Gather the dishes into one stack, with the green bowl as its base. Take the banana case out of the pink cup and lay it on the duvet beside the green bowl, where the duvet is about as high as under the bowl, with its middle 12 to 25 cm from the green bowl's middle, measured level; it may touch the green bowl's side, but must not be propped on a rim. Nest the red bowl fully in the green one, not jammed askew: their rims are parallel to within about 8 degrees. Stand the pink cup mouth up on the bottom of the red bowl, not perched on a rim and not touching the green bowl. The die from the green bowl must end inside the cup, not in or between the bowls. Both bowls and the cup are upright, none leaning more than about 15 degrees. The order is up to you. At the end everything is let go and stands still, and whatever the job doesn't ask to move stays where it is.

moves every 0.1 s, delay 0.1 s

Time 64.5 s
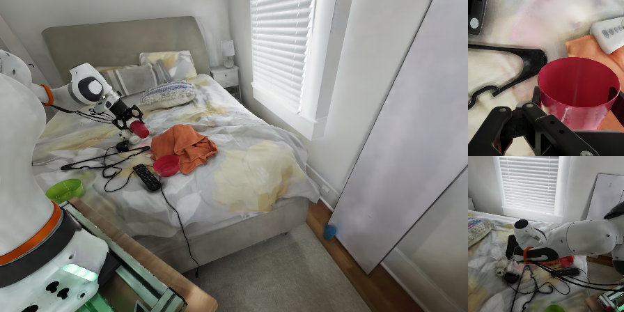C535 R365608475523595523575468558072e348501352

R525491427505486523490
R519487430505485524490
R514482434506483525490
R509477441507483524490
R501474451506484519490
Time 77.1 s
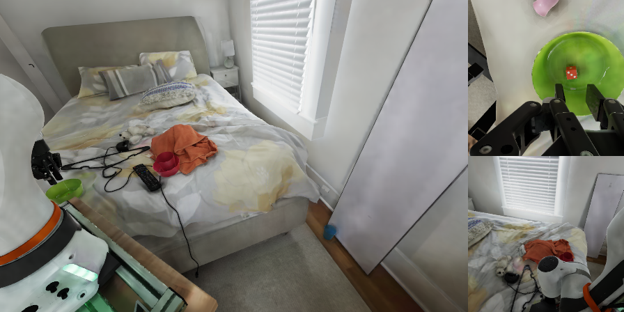C535 R315615385506599484486517598031e355463328

R499495504
R498496503
R498497501
hold
hold
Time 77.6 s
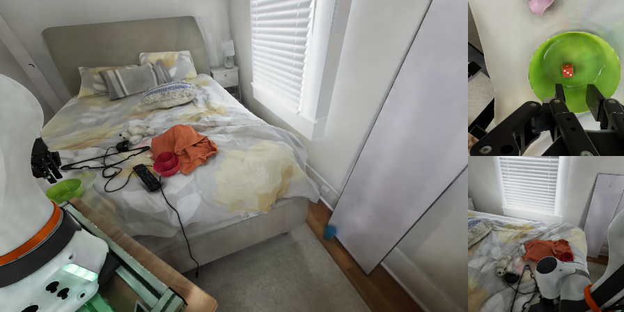C535 R315614386508599486486515598031e354464328

hold
hold
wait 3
R501515498500495501500
R502530496500490501500
R502529497500490501500
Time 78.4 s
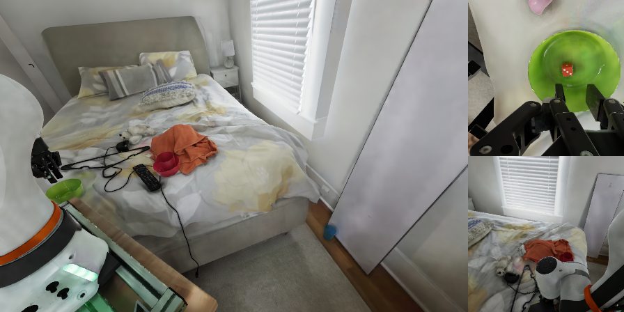C535 R315615386509599486485515598031e353464328

R501536498501490502500
R499539501501490503500
R498539502501490504500
R497538502501492504500
R497535502501494504500
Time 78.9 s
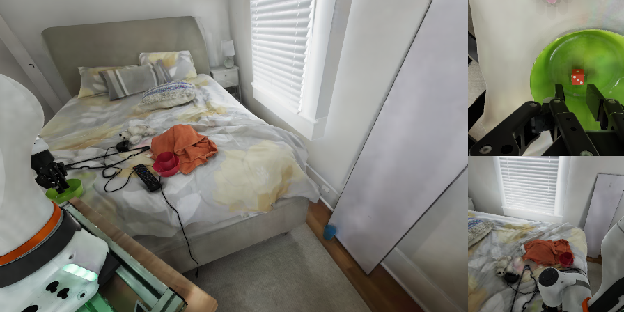C535 R318627383512598486475516596031e349470330

R495531502501496505500
R494522503501497505500
R493514503501498505500
R493508503501499505500
R492504503501499505500
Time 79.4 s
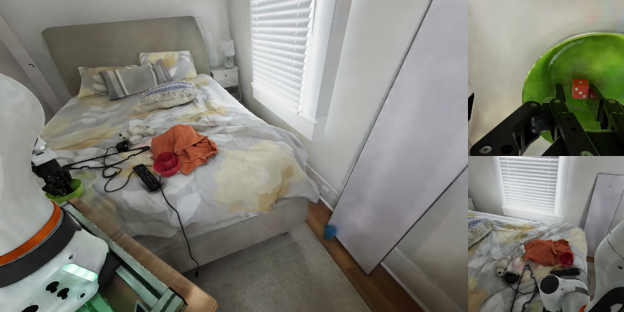C535 R319635383513598487472516595031e346476333

R493502503500499505469
R493502502500499505469
R495502502500499504472
R498502501500500502482
R498502500501500501485
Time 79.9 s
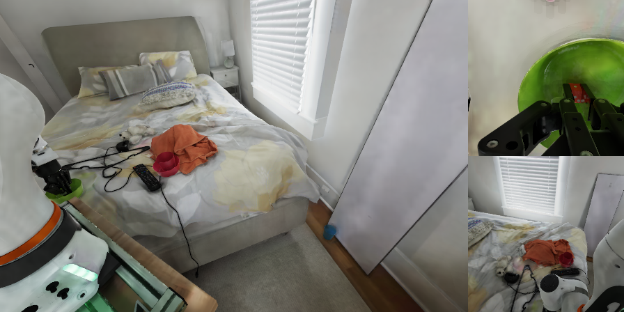C535 R317636384510599487471515594015e346476334

R499502500501500501485
R499502499501500501485
R500502498
R501502498
R501502498
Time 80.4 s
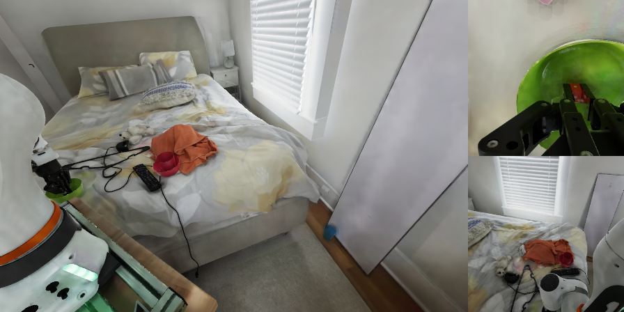C535 R317635384509599488471514595015e347476334

R501502498
R499478500
R497454503
R506435508500495500490
R518421510499491500490
R537433507498486499490
R551450503498483499490
R555468499498482499490
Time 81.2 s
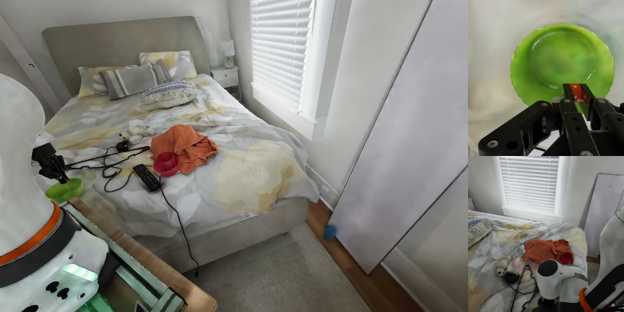C535 R317619391506599491462510592015e353467331

R557479498498481499490
R556482502499480499490
R551483504500481500490
R551482505500481500490
R551481505500480501490
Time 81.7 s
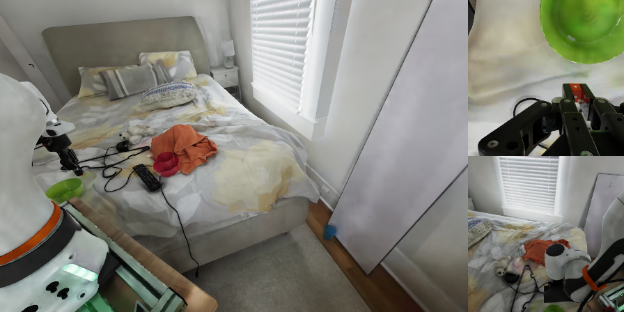C535 R335614395508599492442511581015e362460333

R548481504500481501490
R549480505500481501490
R550480505501480501490
R547481504501481501490
R548481504501481501490
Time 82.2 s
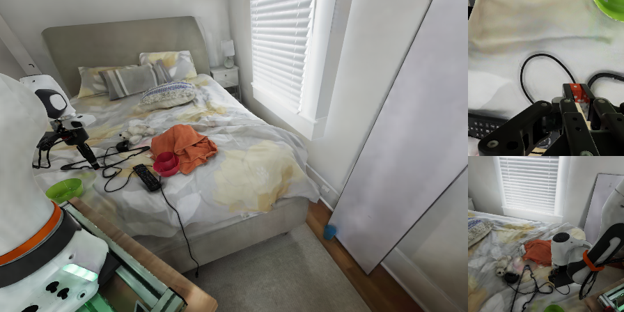C535 R351611400507600494425509565015e371456335

R549482504500480501490
R546482504500481501490
R548482504500481501490
R549482505500480502490
R546483504500481501490
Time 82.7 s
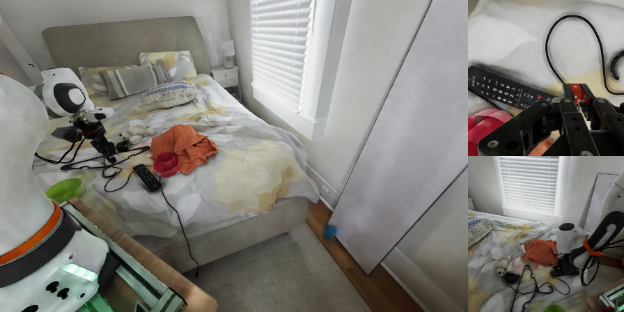C535 R367608404506600496411507546015e379453336

R546484504501480501490
R546484504501480502490
R542486503500481502490e530489494
R544487504500481502490
R544489505500480502490
